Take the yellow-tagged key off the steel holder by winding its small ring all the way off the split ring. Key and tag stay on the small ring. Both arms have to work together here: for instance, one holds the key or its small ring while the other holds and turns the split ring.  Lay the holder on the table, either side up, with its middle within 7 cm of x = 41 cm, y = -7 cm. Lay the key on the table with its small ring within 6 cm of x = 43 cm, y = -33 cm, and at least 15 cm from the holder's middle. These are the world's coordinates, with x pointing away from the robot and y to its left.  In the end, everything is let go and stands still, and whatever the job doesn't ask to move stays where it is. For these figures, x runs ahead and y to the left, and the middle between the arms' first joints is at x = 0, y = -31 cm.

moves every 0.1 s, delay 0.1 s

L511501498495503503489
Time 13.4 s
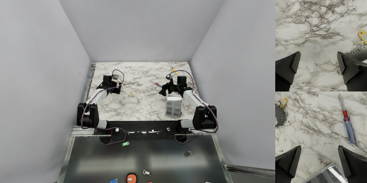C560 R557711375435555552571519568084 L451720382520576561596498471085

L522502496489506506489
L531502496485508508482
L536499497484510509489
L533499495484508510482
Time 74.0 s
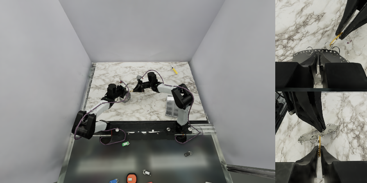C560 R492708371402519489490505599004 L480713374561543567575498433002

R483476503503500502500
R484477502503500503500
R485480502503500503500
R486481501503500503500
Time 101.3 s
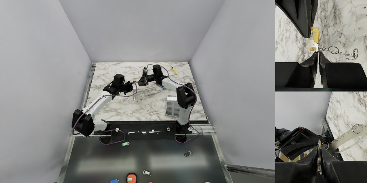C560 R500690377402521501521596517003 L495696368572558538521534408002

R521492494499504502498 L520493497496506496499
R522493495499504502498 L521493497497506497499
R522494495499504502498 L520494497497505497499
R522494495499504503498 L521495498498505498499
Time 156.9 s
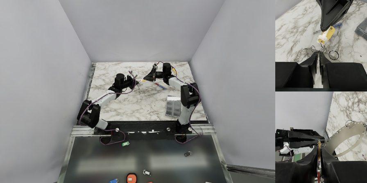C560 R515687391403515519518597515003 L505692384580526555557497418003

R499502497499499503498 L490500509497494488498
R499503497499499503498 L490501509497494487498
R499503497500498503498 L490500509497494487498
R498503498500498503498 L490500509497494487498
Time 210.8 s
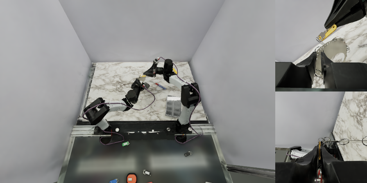C560 R515676394402507519511598517003 L504680383530489595580557482009

L492489486
L491485487
L491484489
L493486492
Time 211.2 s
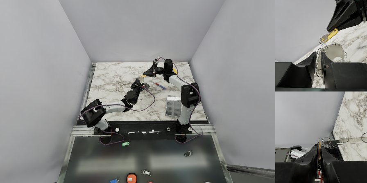C560 R515676394402507519511598517003 L504675380530487595581555482009

L495485494
L496488497
L497490498
L498492499
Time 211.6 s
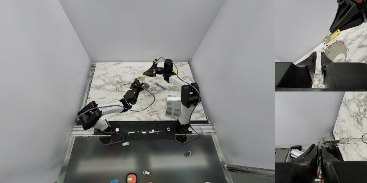C560 R515676394402507519511598517003 L503673378530489595580556481009

L498493499
L498492499
L498491499
L498491499
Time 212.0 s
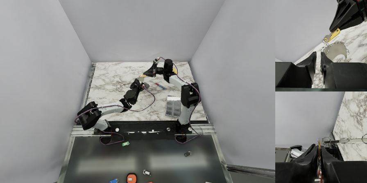C560 R515676394402507519511598517003 L503673378530490595580557481009

L498492499
L499495499
hold
hold
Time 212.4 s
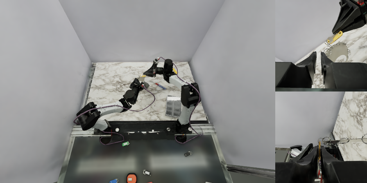C560 R515676394402507519511598517003 L502671378529488595581556482009

hold
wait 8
L498500502499506500500
L496500503498512499500
L493499505497517499500
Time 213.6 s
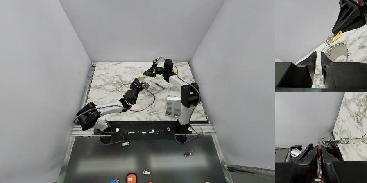C560 R515676394402507519511598517003 L503671378531488594580557481009

L491501506496520499500
L494510505494523500500
L499520503492525502500
L501525503490526503500
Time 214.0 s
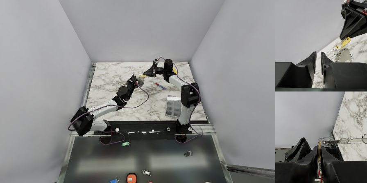C560 R515676394402507519511598517003 L498664381543485589579554471009

L501525502490527503500
L501524502490527502500
L502522502491528500500
L504521501491528499500
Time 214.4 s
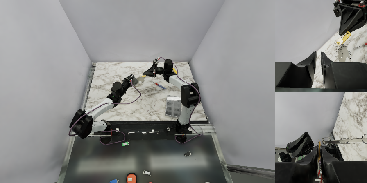C560 R515676394402507519511598517003 L495667384559491580570554454009

L506521502491528499500
L508520503492528499500
L509514504494527498500
L509510503495527497500
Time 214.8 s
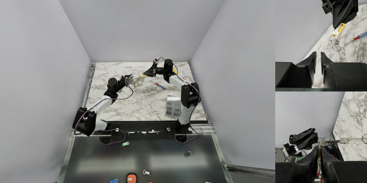C560 R515676394402507519511598517003 L494673387575497566558550436009

L509508502496526496500
L510507500496526496500
L510507498497525497500
L510506496497525497500
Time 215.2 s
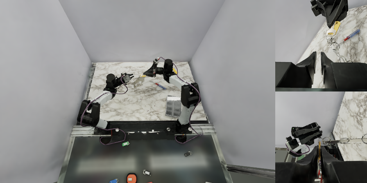C560 R515676394402507519511598517003 L496677390588498548543546422009

L508506496497524498500
L505505495497518498500
L504506495497513499500
L504506495497509499500
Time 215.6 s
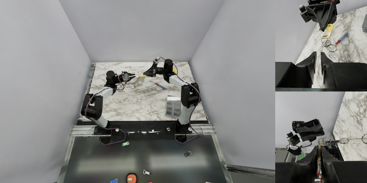C560 R515676394402507519511598517003 L499678390595497530528544415009

L502506498497506499500
L502508500496503499500
L503510500496502500500
L502509500496501500500
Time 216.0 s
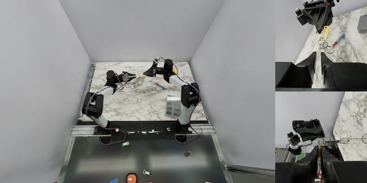C560 R515676394402507519511598517003 L500678389597497524523544413009

L500508501497500500500
L500508501497500500500
L500508501497500500500
L500508501497500500500
L500508501496500500500
L500508501497500500500
L500506500497500500500
L499504500
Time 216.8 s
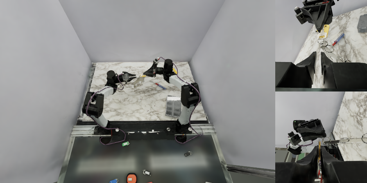C560 R515676394402507519511598517003 L501679389597497524523543413009

L499502499
hold
hold
hold
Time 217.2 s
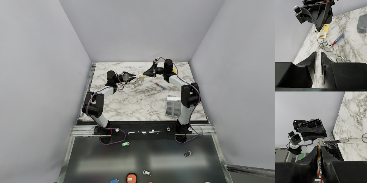C560 R515676394402507519511598517003 L501680389597497524523542412009

hold
hold
hold
hold
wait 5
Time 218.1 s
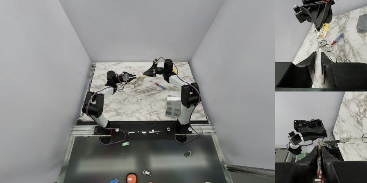C560 R515676394402507519511598517003 L501680389597497524523541412009

hold
L502499500
L503499501
L505499502
L507499503
L509499503
L510498504
L510498506
L509497507
L507496508
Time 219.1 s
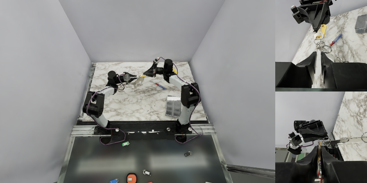C560 R515676394402507519511598517003 L502681389597498523522541411009

L505494507
L504493507
L504493507
L504493507
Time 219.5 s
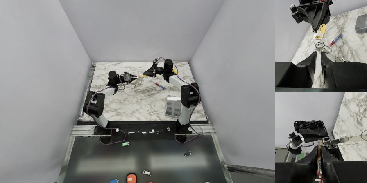C560 R515676394402507519511598517003 L503681389597498523522540411009

L503495506
L502499503
L501502502
L500502501
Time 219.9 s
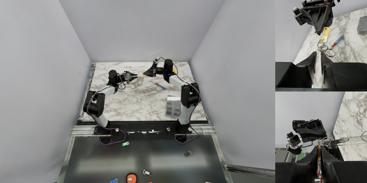C560 R515676394402507519511598517003 L504680390597497524523541412009

hold
hold
hold
hold
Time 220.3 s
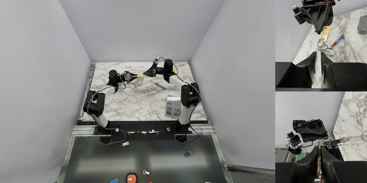C560 R515676394402507519511598517003 L504680391597498525524541412009

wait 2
L501499500
L502499500
L504499500
L505500500
L506501500
L505501501
L504501502
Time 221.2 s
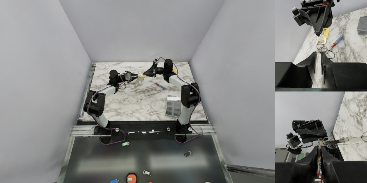C560 R515676394402507519511598517003 L505680390597497524523542412009

L503500502
L502501502
L501501501
L501501501
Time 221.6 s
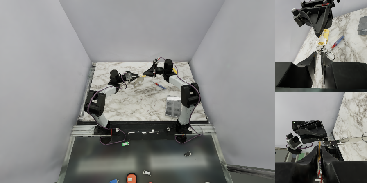C560 R515676394402507519511598517003 L506680391597497524523542412009

hold
hold
hold
hold
hold
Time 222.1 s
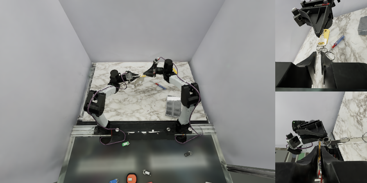C560 R515676394402507519511598517003 L506680391597497524523542412009

hold
hold
hold
hold
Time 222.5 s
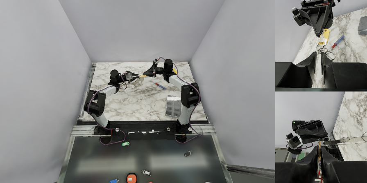C560 R515676394402507519511598517003 L507680391597498525523541412009

hold
hold
L501500500
hold
hold
L501500500
hold
hold
hold
hold
hold
L501500501
hold
hold
hold
hold
L500499500
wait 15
L500499501
hold
L500498502
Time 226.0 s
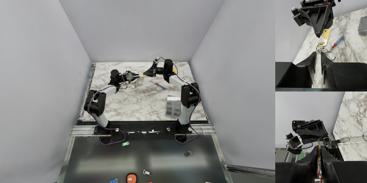C560 R515676394402507519511598517003 L507680391597498525523541412009

L500498502
L500498501
L499499501
hold
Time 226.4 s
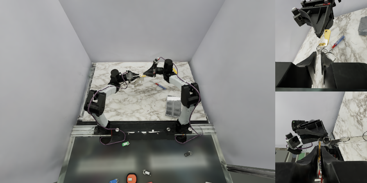C560 R515676394402507519510598516003 L507680392597498525523541412009

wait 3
L500500501
L500501501
hold
L499502501
L499503501
L499503501
L499503501
L499503500
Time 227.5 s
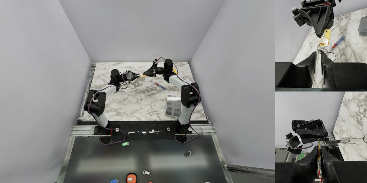C560 R515676394402507519510598516003 L507680392597498525523541412009

L499502500
L499502500
L499502500
L499502499
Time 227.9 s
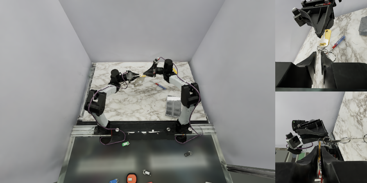C560 R515676394402507519510598516003 L507680392597497525523542412009

L500503499
L500502499
L500502499
L500502499
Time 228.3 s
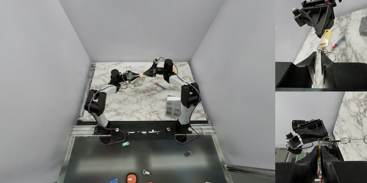C560 R515676394402507519510598516003 L507680392597497524523542412009

L500502498
L500502499
L500502499
L500503499
L500502499
L500502499
L500502499
L500502499
L499502499
L499502499
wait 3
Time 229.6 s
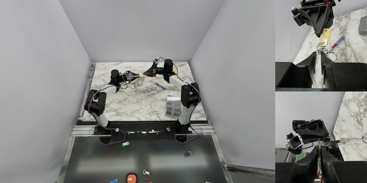C560 R515676394402507519510598516003 L507680392597498524523541412009

hold
hold
hold
hold
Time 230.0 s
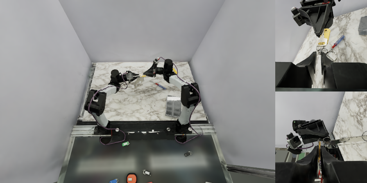C560 R515676394402507519510598516003 L507681392597498524523541412009

hold
hold
hold
hold
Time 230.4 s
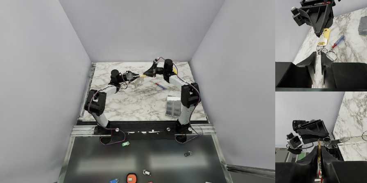C560 R515676394402507519510598516003 L507681392597498524523541412009

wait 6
L499499500
hold
hold
hold
hold
hold
L499500499
L499500499
L498500499
L498498500
L498498500
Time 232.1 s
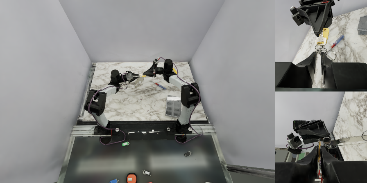C560 R515676394402507519510598516003 L507681391597498524522541412009

L498497500
L498497501
L498498501
L498497501
L499498500
L499498500
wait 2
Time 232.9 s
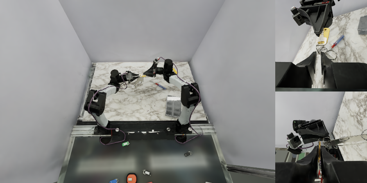C560 R515676394402507519510598516003 L507681391597498524523541412009

hold
hold
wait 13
L501500500500500500495
L501500500500500500495
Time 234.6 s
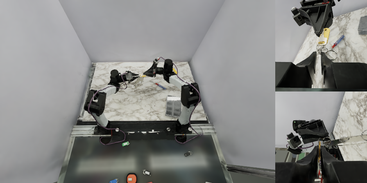C560 R515676394402507519510598516003 L507680391597498524523542412007

L500500500500500500495
hold
hold
hold
L500500500500500500507
hold
hold
hold
L500500500500500500490
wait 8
L500500500499500500498
R500501500 L500500500498500500498
R501501499 L500501500496499500498
R501502498 L500501500494499499498
R501502497 L500501501492498499498
